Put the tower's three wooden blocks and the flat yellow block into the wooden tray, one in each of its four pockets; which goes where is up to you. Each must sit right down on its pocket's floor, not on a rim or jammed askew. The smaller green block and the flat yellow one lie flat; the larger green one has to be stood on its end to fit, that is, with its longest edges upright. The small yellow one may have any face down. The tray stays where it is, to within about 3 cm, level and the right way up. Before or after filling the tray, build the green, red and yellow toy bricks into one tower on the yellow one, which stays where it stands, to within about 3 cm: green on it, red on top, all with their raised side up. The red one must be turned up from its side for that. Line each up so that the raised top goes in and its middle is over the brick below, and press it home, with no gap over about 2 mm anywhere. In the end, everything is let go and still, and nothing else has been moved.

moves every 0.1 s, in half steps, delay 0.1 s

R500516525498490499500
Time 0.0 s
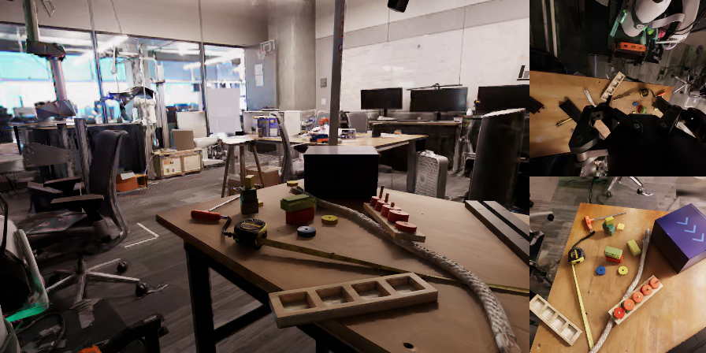C513 R516483330477595519428470563088e419417275

R499530552497482496500
R501534557497480496500
R501542569497476494500
R503544574498472492500
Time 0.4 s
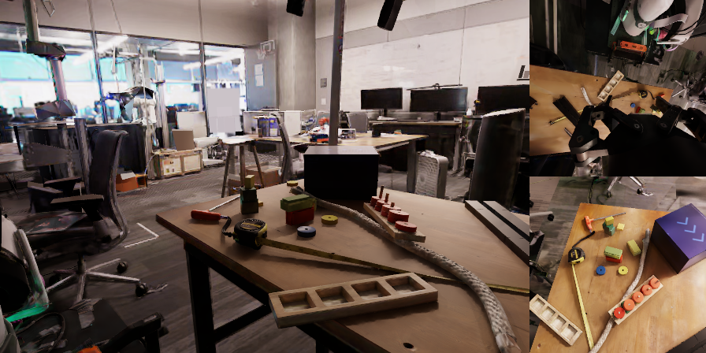C513 R515487337476596515423472558088e422416276

R504548582498470492500
R503538565499476493500
R505538566499474493500
R506540569499472493500
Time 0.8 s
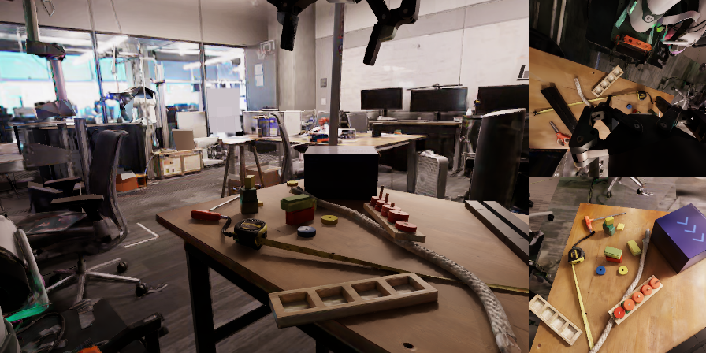C513 R515493348478597510416476548088e426415280

R505544580499470493500
R503536565501476494500
R504540568501476494500
R505540571501474494500
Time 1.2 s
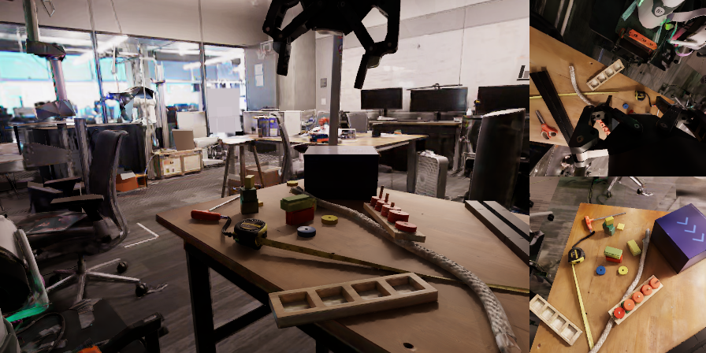C513 R515499357480598506409479537088e431413284

R504544582501470494500
R502536567501476494500
R504538573501474494500
R507538576501472494500
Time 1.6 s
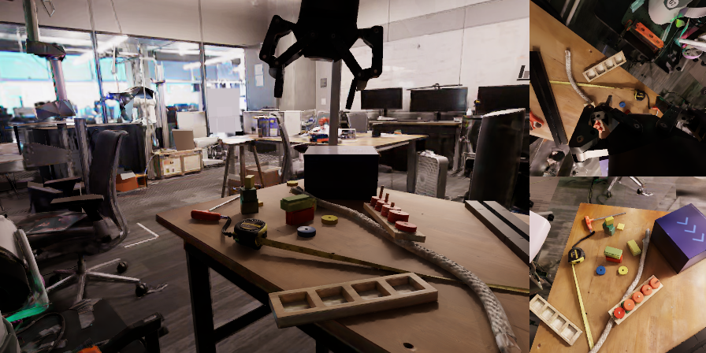C513 R514506367482598503405482525088e436412290

R509540584502470492500
R508530570503476495500
R510532574503476495500
R510534578503474495500
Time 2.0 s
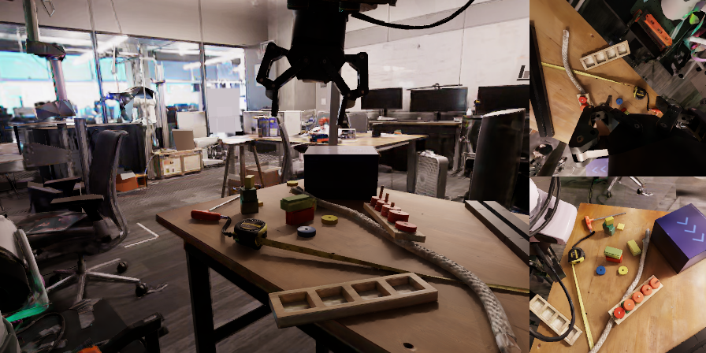C513 R514512377485599500402485512088e440412296

R509538589501470494500
R508532575503476495500
R510534578503474495500
R511536581503472495500
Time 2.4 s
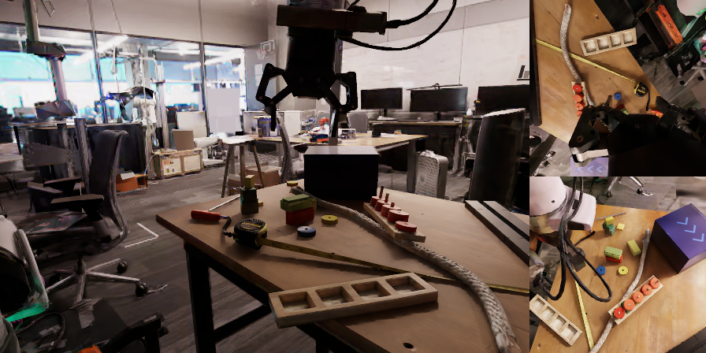C513 R514518387488599499401488500088e444412303

R511540590504470493500
R510532574503476495500
R508534577501474494500
R511536581501472494500
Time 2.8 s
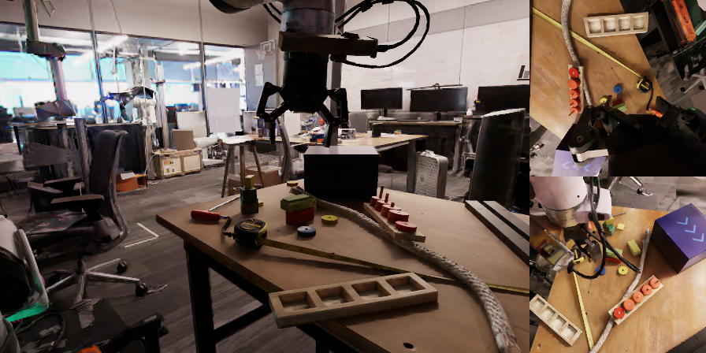C513 R513524397490600498401490487088e448414311

R512540591502470492500
R512534575504476493500
R514538576502474492500
R515538578502472492500
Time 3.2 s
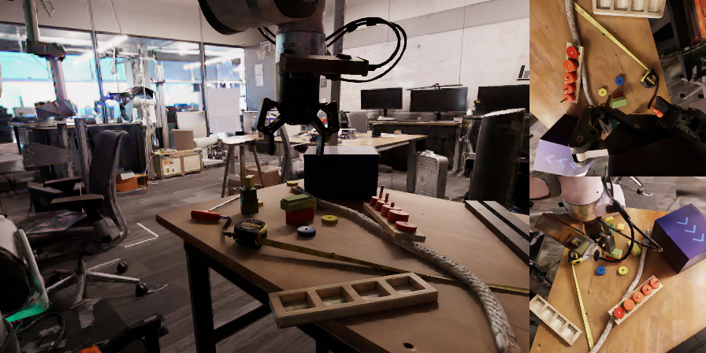C513 R513530408493600498403493475088e451416320

R514542587503468490500
R513534573502474492500
R514544562502476492500
R515546549504478493500
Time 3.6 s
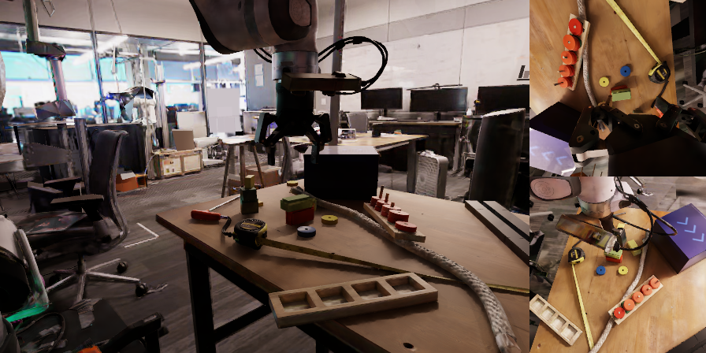C513 R513536417496600498407495463088e454419327

R516548543504480493500
R514544537503482495500
R512536533501484494500
R512522529503488495500
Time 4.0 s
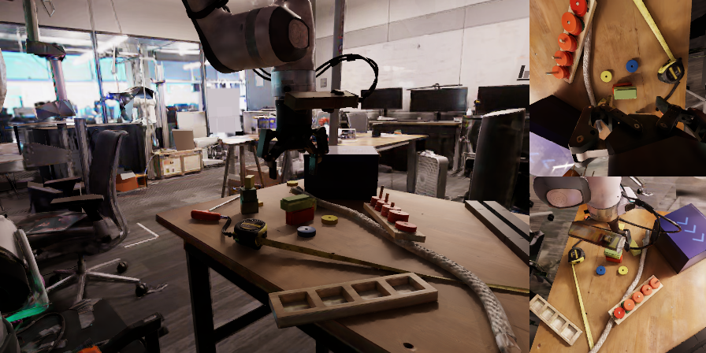C513 R513544421497600499410497456088e457422332

R511516522503490495500
R511514517502492496500
R509514512502492496500
R509516512502492496500
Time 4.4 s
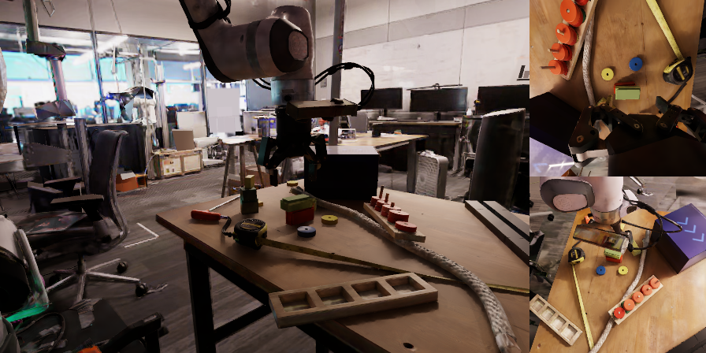C513 R513547423498600499412498453088e458423334

R509516512502492496500
R509518512502494496500
R508512511502494496500
R508506511502494496500
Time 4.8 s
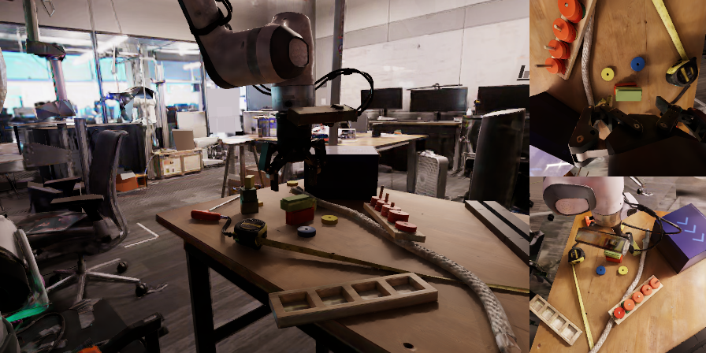C513 R514549423498600499412498452088e458424336

R508500511502496496500
R509498509502496496500
R509496509502496496500
R509496509502496496500
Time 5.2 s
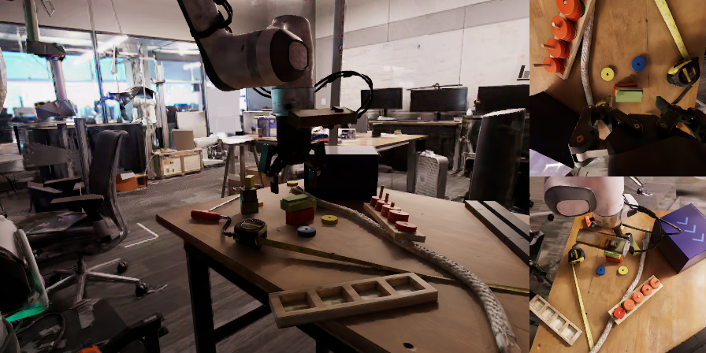C513 R514550423498600499413498452088e459424336

R507498508
R504498505
R504500502
hold
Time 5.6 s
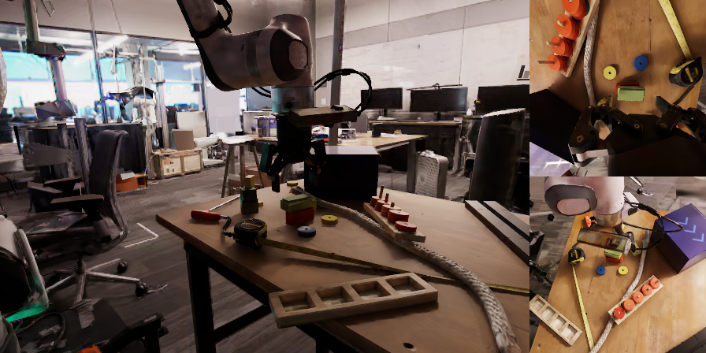C513 R514549424500600500413500450088e459424336

hold
hold
hold
hold
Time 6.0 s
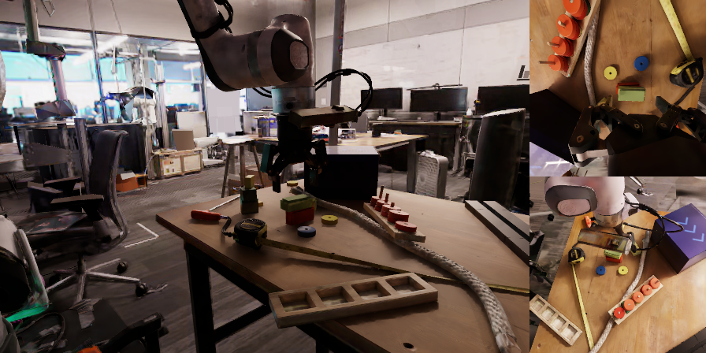C513 R515550424500600500413499450088e459425337

hold
R500520500
R502540501
R500550500500502500500
R501552498
R499536497
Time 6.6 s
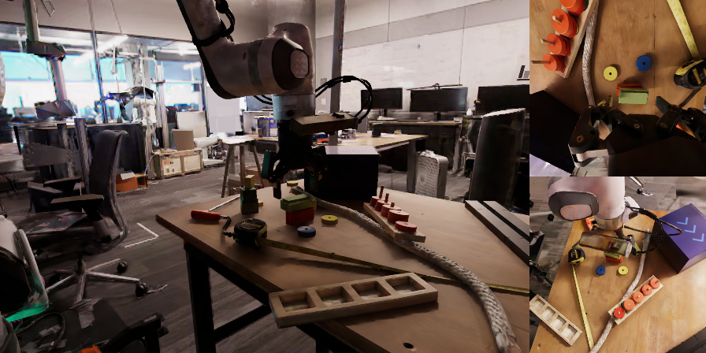C513 R515555425500600500413500450088e460426338

R499518497
R496504498500502500490
R496496498500502500490
R496496498500502500492
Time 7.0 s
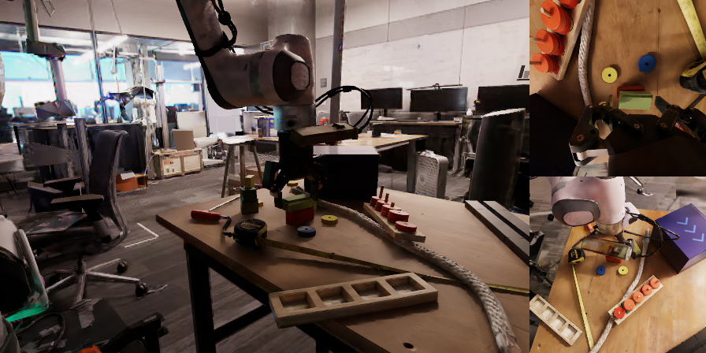C513 R515558424500600499413499450077e461428340

R496496498
R496496498
R496496498
R496496498
R496496498
